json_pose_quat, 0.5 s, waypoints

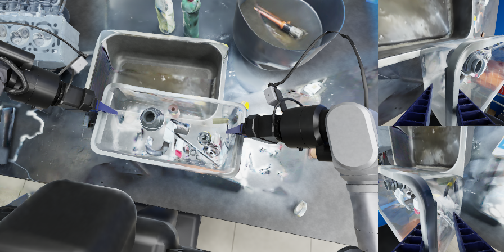R 331 -261 264, 7 65 -76, 7 -76 -64, 41. L 333 94 266, 9 -64 -77, -6 -77 63, 36. Camera 182 -169 874, 24 6 -97, 17 -98 -2
{"right": {"position": [0.331, -0.261, 0.264], "rotation": [0.344, -0.938, -0.020, -0.046], "gripper": 0.041}, "left": {"position": [0.333, 0.094, 0.266], "rotation": [0.337, 0.940, -0.015, 0.051], "gripper": 0.036}}

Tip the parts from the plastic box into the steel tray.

{"right": {"position": [0.399, -0.210, 0.267], "rotation": [0.343, -0.935, -0.048, -0.080], "gripper": 0.000}, "left": {"position": [0.386, 0.142, 0.269], "rotation": [0.338, 0.937, -0.011, 0.093], "gripper": 0.000}}
